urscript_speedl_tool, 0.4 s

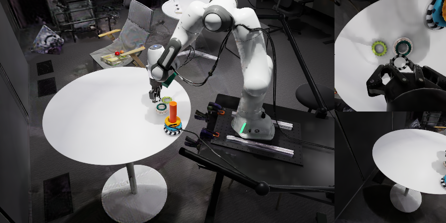R -71 976 1201, -1 100 -1, -39 -1 -92, 61. Camera 1045, 0 67 74, 100 0 0

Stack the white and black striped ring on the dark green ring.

speedl(in_tool([0.042, 0.020, 0.026, 0.01, 0.00, 0.01]), a=5)
rq_move(141)
